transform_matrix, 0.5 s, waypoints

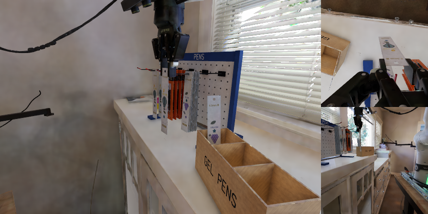R 500 -131 236, -1 0 -100, 22 97 -1, 33. Camera 163 -463 272, 66 70 -27, 73 -68 0
matrix: -0.975 0.222 -0.014 0.500 0.222 0.975 -0.003 -0.131 0.013 -0.006 -1.000 0.236; gripper: 0.033

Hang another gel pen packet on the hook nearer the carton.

matrix: -0.976 0.217 -0.002 0.511 0.217 0.976 -0.006 -0.132 0.000 -0.007 -1.000 0.236; gripper: 0.019
